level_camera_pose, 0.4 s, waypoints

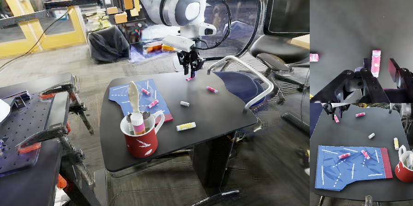R 123 382 688, 0 100 -1, -62 1 78, 34. Camera 414, -5 61 79, 100 9 0
R531596422500600499438501578034

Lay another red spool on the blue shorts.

R532602423499600500439500579034
